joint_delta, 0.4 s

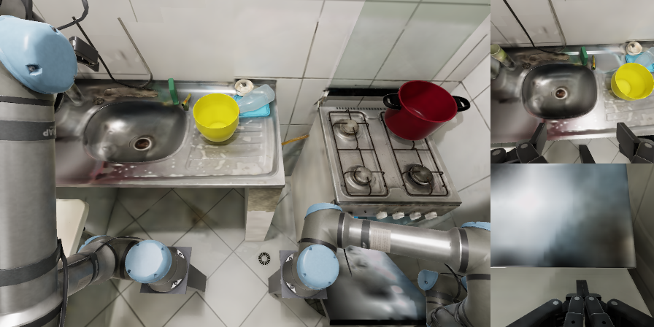R joints -17 -25 99 -171 -116 -111, -163 -861 400, -44 -1 -90, 4 -100 -1, 1. L joints 84 -113 74 -76 -87 -5, 353 363 1253, 44 -1 -90, -1 -100 1, 88. Camera -100 -21 1642, 49 0 -87, 3 -100 2

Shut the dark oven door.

R490532481482501490499
